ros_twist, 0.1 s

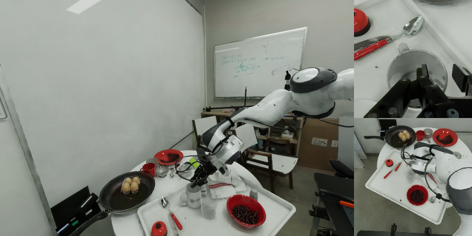R 710 -36 103, 59 37 -72, 54 -84 1, 36. Camera 388 543 640, 55 -80 -24, -83 -55 -6

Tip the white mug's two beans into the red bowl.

twist: {linear: {x: 0.001, y: -0.001, z: 0.003}, angular: {x: 0.00, y: 0.00, z: 0.00}}
gripper: {position: 0.036}
